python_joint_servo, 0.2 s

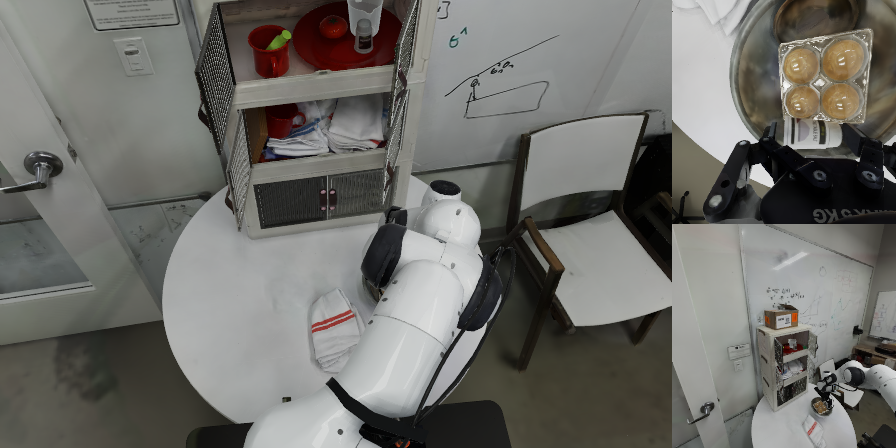R joints -32 81 9 -69 -14 137 84, 566 -265 74, -20 8 -98, 96 -20 -21, 82. Camera -118 18 1389, 56 -5 -83, -9 -100 0
arm.servo_j([-0.558, 1.407, 0.153, -1.198, -0.247, 2.396, 1.465])
arm.gripper.move(0.082)

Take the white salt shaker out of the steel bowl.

arm.servo_j([-0.551, 1.409, 0.146, -1.198, -0.249, 2.411, 1.465])
arm.gripper.move(0.041)
